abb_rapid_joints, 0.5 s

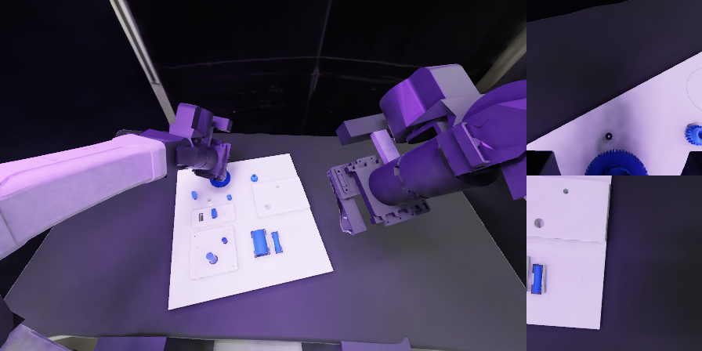R joints 11 81 82 -74 -1 -5, 248 -200 185, 28 8 -96, 29 -96 1, 74. L joints -17 110 78 -22 0 0, 439 115 55, 57 -18 -80, -29 -96 0, 30. Camera 121 -17 510, 57 0 -82, 1 -100 0
T_ROB_R: MoveAbsJ [11.2,81.3,82.2,-73.9,-1.3,-5.2], vmax, fine, tool0;
T_ROB_R: g_MoveTo 74.0;
T_ROB_L: MoveAbsJ [-17.2,109.7,78.1,-21.8,0.2,-0.2], vmax, fine, tool0;
T_ROB_L: g_MoveTo 29.6;

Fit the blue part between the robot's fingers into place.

T_ROB_L: MoveAbsJ [-17.2,113.1,79.3,-21.1,0.1,-0.2], vmax, fine, tool0;
T_ROB_L: g_MoveTo 0.0;
